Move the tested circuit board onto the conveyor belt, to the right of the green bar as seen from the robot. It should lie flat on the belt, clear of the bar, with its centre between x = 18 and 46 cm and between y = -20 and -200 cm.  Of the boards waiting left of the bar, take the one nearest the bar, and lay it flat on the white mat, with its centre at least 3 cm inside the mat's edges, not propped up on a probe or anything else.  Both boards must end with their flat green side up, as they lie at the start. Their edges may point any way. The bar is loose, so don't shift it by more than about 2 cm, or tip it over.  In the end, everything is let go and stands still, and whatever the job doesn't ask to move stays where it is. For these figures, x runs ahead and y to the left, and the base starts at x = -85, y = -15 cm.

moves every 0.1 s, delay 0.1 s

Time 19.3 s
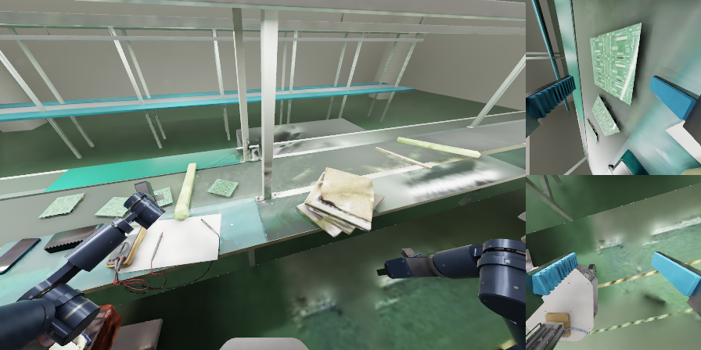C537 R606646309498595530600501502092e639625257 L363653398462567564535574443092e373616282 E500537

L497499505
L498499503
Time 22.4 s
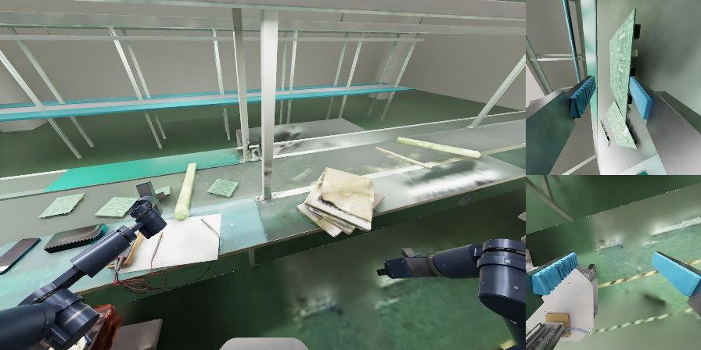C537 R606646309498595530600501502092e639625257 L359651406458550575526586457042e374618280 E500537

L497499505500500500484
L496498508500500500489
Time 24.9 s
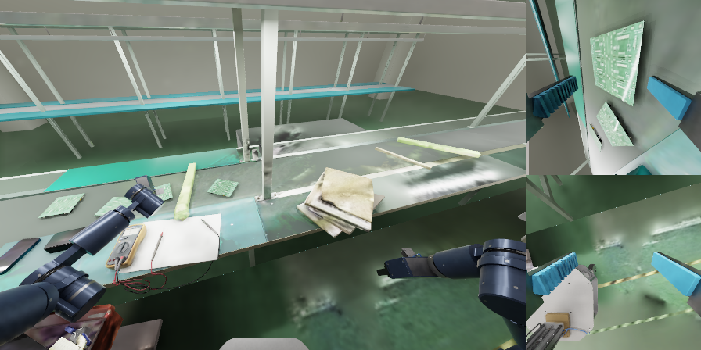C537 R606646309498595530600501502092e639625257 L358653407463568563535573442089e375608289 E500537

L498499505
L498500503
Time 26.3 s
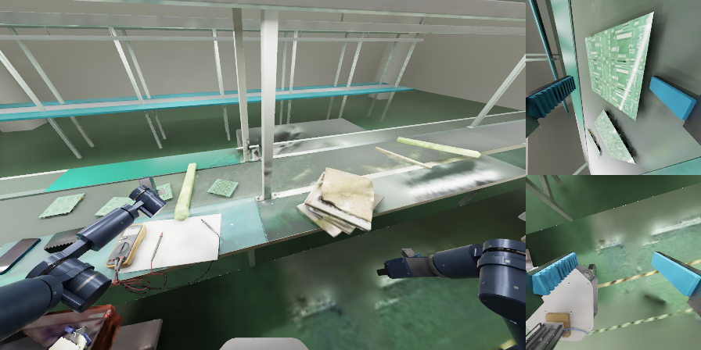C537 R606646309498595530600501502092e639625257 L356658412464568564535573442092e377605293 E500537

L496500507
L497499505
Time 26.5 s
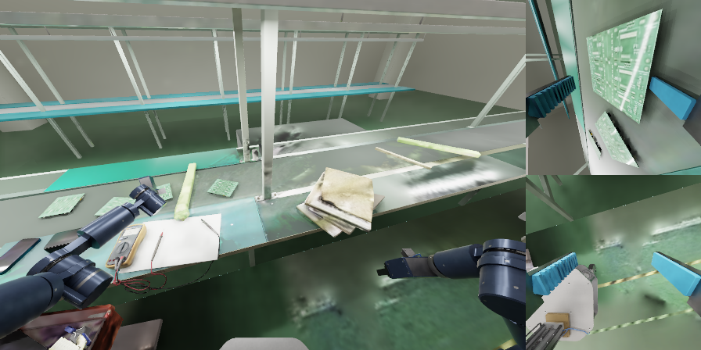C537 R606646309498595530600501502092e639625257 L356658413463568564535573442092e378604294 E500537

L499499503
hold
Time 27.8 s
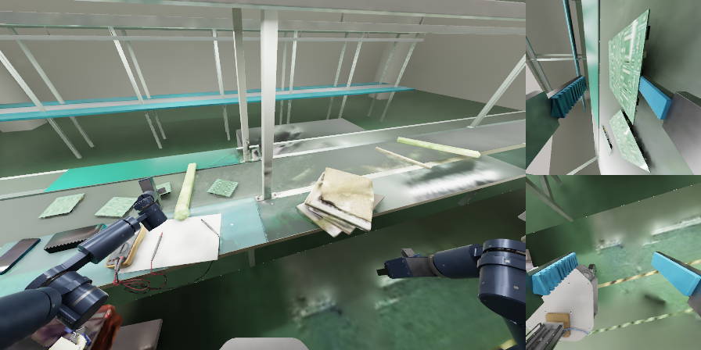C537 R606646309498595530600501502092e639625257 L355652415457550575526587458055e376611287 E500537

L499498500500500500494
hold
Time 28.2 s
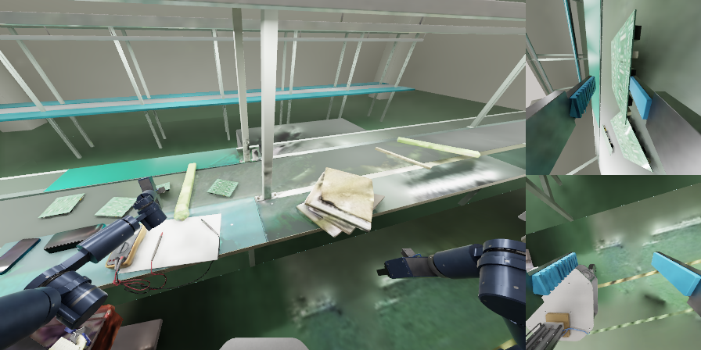C537 R606646309498595530600501502092e639625257 L355651416457549576526587458041e376611288 E500537

hold
L500499501500500500477
L499499502500500500477
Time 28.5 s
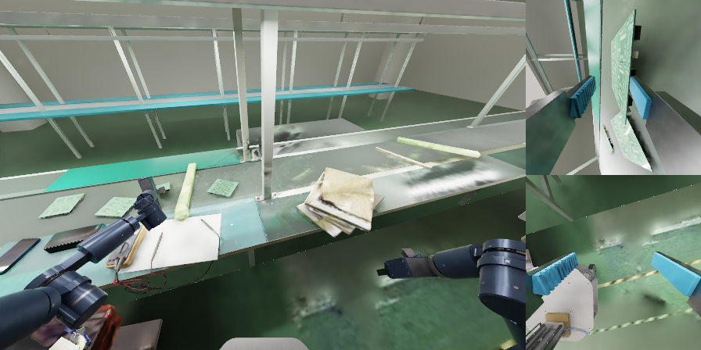C537 R606646309498595530600501502092e639625257 L355651416457549576526587458041e376611288 E500537

L497499505500500500484
L496498508500500500488
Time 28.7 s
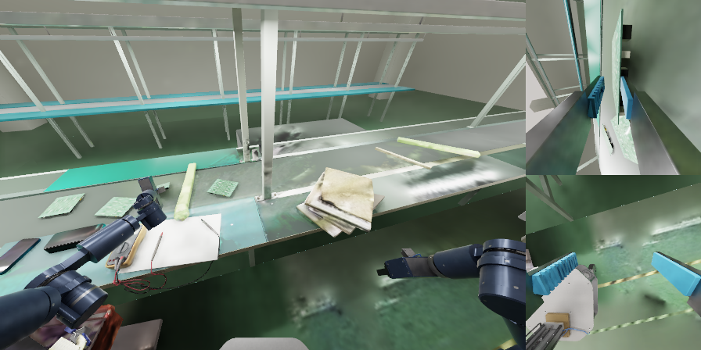C537 R606646309498595530600501502092e639625257 L354650416457549575526587458015e376611288 E500537

L497498507500500500489
L498499505501500500492
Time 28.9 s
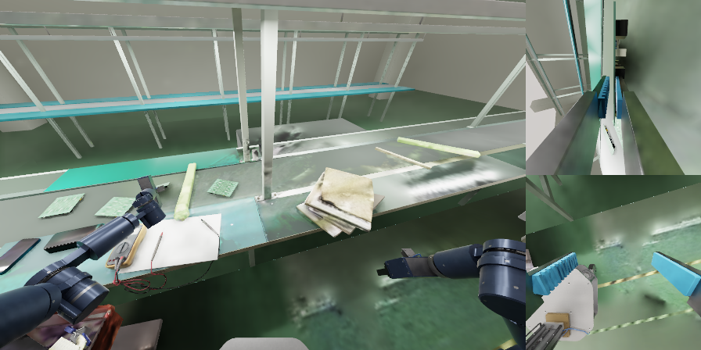C537 R606646309498595530600501502092e639625257 L353650418456549575525587458005e376609289 E500537

L499498503
L500497501
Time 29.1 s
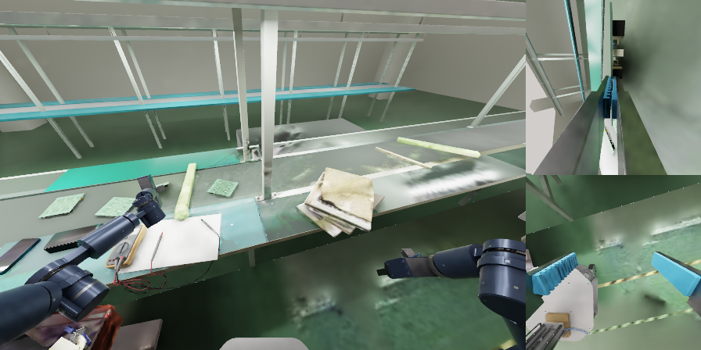C537 R606646309498595530600501502092e639625257 L353650418457549575526587458002e377609290 E500537

L500488501
L500479501
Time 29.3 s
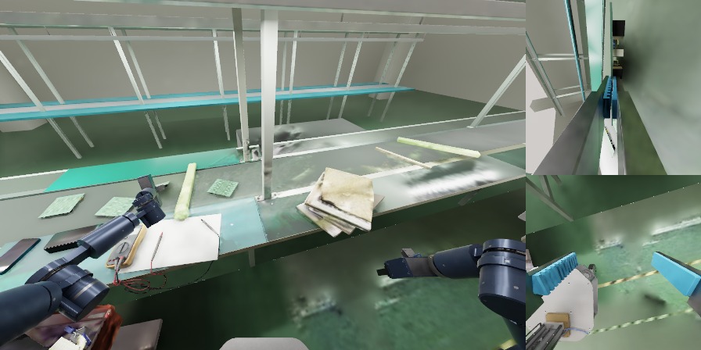C537 R606646309498595530600501502092e639625257 L353649418457549576526587458002e377608290 E500537

L500469500
L500462500
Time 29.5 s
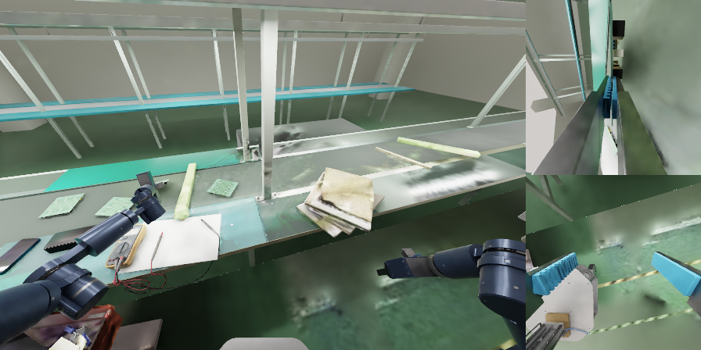C537 R606646309498595530600501502092e639625257 L354644419457549576525587458002e376607290 E500537

L499469500
L499480500
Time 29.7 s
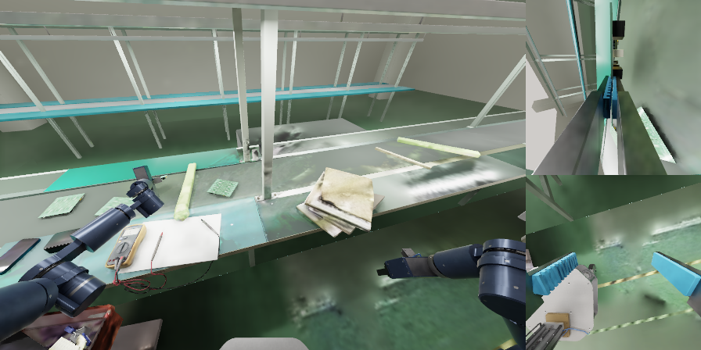C537 R606646309498595530600501502092e639625257 L354636419457549576525587458002e374606291 E500537

L500491501
L500497501
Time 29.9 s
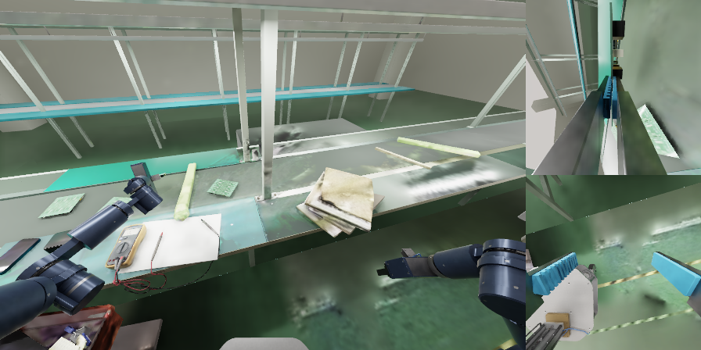C537 R606646309498595530600501502092e639625257 L354633419457549576526587458002e374605291 E500537

hold
hold
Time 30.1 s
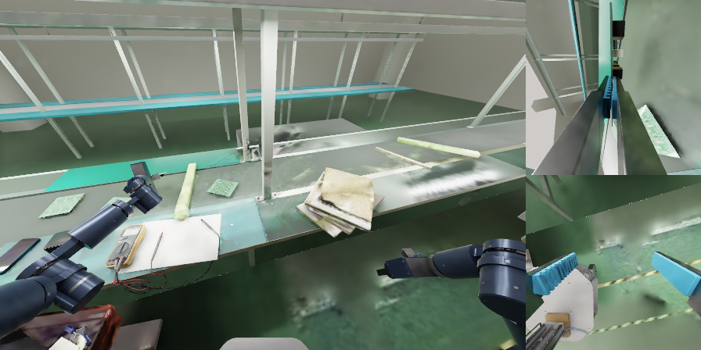C537 R606646309498595530600501502092e639625257 L354632419457549576526587458002e374605291 E500537

hold
L504496495
L508491489
L516487478500501500498
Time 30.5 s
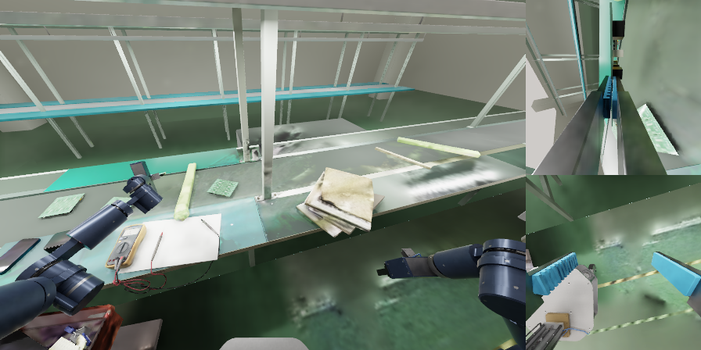C537 R606646309498595530600501502092e639625257 L355630417457549576526587458002e373606290 E500537

L523484469499502500498
L529486460499503500498
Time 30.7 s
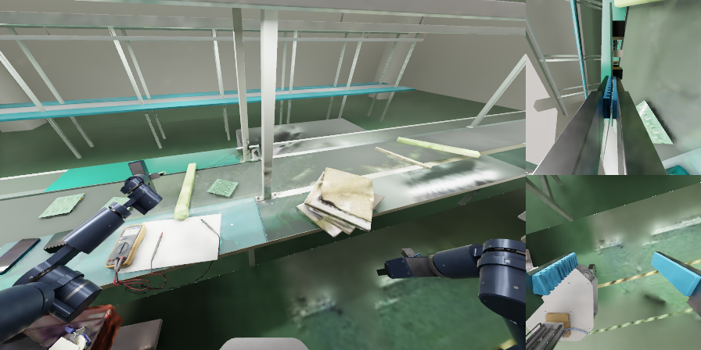C537 R606646309498595530600501502092e639625257 L359626412458549576525587458002e372608288 E500537

L534487454500504500498
L536492451500505500498
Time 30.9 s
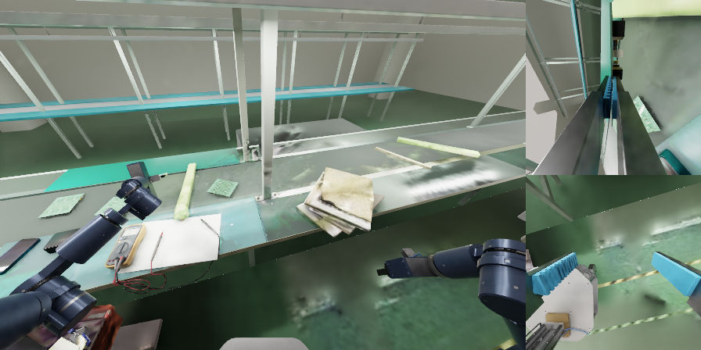C537 R606646309498595530600501502092e639625257 L366623403460549577524587457002e371613284 E500537

L536495451500505500498
L536499451499505500498
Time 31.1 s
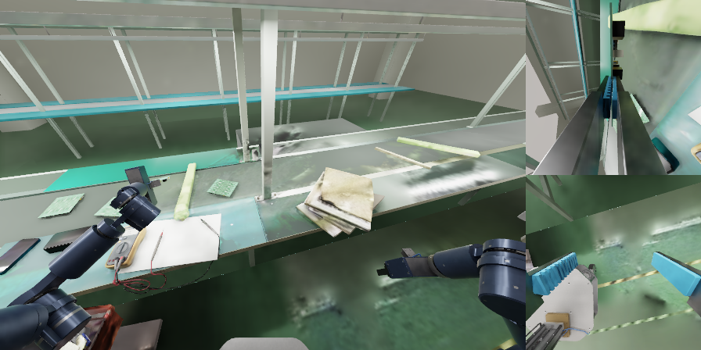C537 R606646309498595530600501502092e639625257 L374621392463549579523587457002e371617279 E500537

L537501451499506499498e499515482
L537505451500506499498e500515481
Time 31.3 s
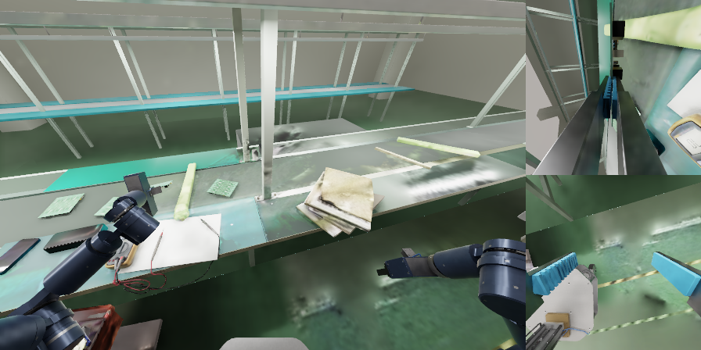C537 R606646309498595530600501502092e639625257 L382620381467549580521587455002e371621274 E500537

L536508452500506500498
L536511452499505500498
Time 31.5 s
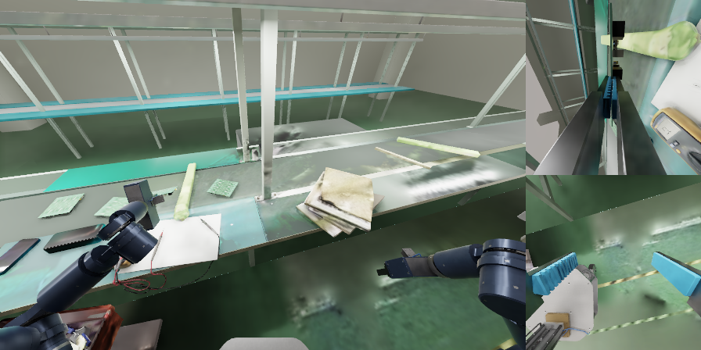C537 R606646309498595530600501502092e639625257 L390621371470549582519587455002e372625270 E500537

L536514452499505500498
L536520454500504500498
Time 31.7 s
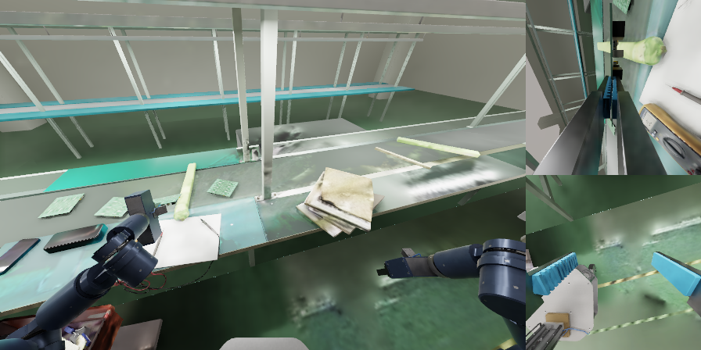C537 R606646309498595530600501502092e639625257 L398624360473549583517587453002e374629265 E500537

L534525455500503500498
L529532460e524524452
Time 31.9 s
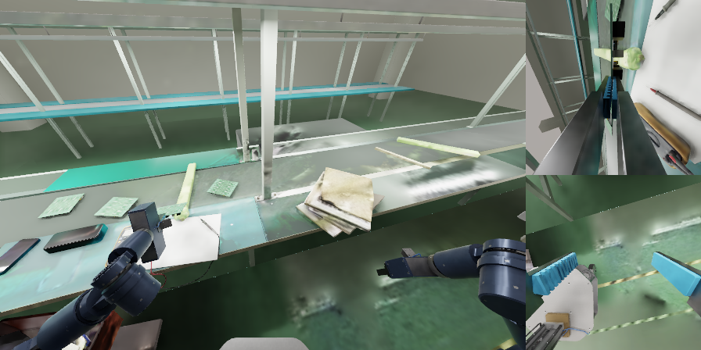C537 R606646309498595530600501502092e639625257 L404627353475549583515587453002e377632261 E500537

L525538466e524522445
L517536477
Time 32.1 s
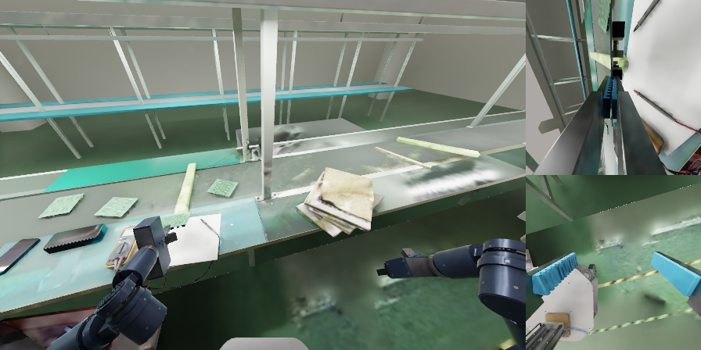C537 R606646309498595530600501502092e639625257 L412636342476549584515587453002e382638249 E500537

L509530488
L504520495e507505473
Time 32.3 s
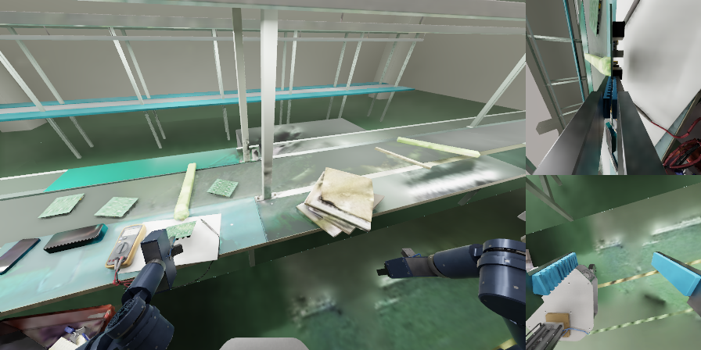C537 R606646309498595530600501502092e639625257 L416643338477550583516587452002e384640240 E500537

L501513498e512505474
L500508498500500499514
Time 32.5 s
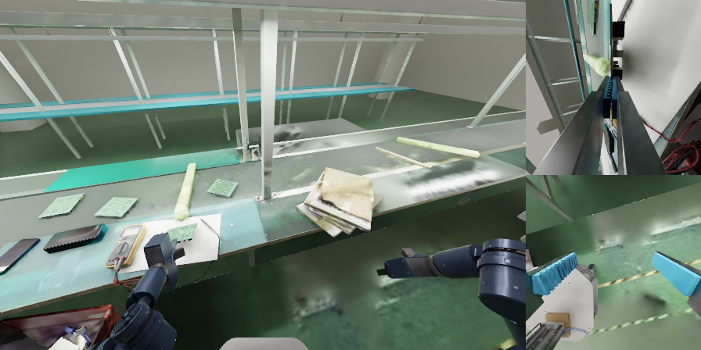C537 R606646309498595530600501502092e639625257 L416646337477550584515587453002e385641237 E500537

L500504498500500500512
L501504498500500500523e513503483
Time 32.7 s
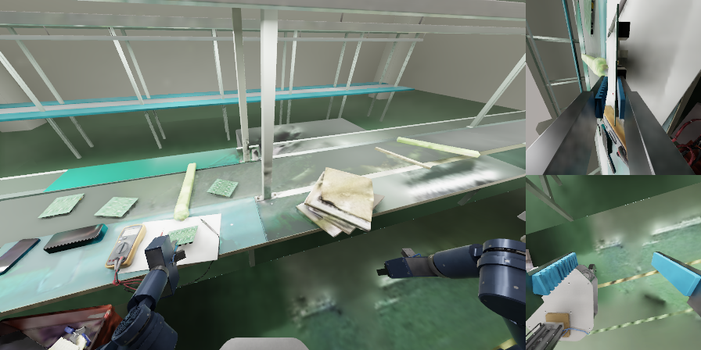C537 R606646309498595530600501502092e639625257 L416648337477550583515587452012e386642233 E500537

L501504498500500500520e516503479
L500506498500499500526
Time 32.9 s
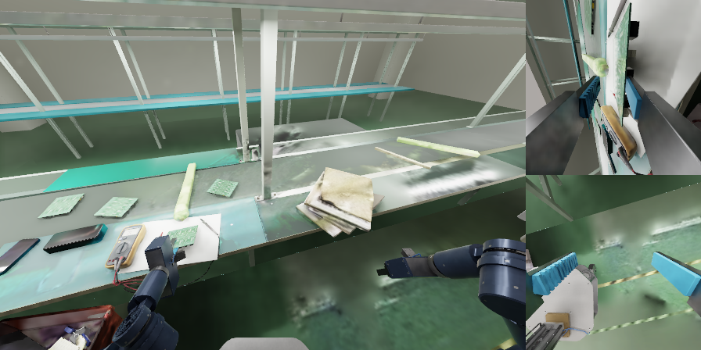C537 R606646309498595530600501502092e639625257 L416649336477550584515587453033e389642230 E500537

L500506499500500500522
L500506501500500500526
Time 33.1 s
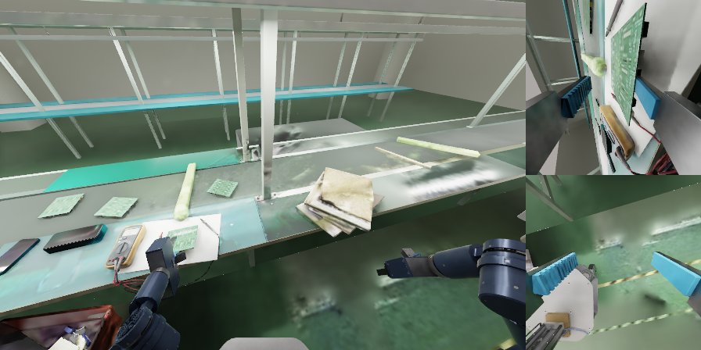C537 R606646309498595530600501502092e639625257 L416650336476549584515587453052e390642228 E500537

L499506502500500500521e509501489
L499505502500500500518e511501487
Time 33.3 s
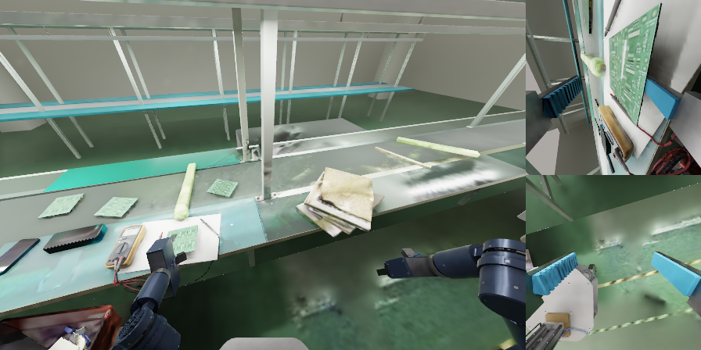C537 R606646309498595530600501502092e639625257 L416651337476549584515587453076e390642226 E500537

L500505502500500499513
L500502501
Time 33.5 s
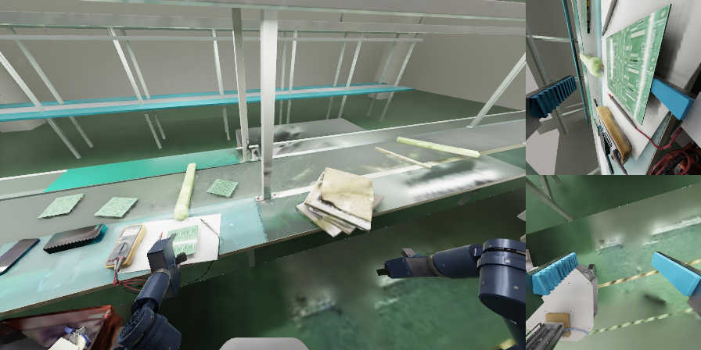C537 R606646309498595530600501502092e639625257 L416653337476549584515587453090e392642224 E500537

hold
hold
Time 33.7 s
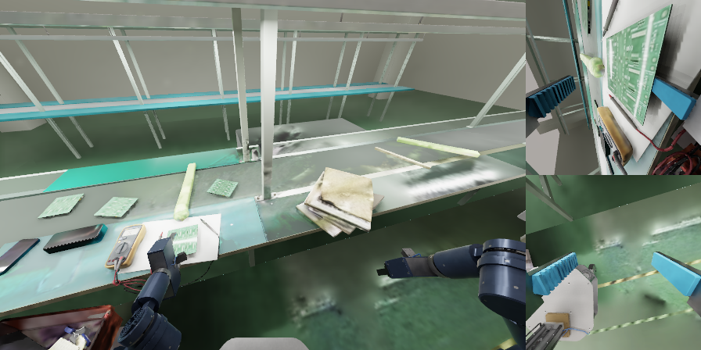C537 R606646309498595530600501502092e639625257 L416653337477549584515587453092e392642224 E500537

hold
L501501497
L501501494
L502500491
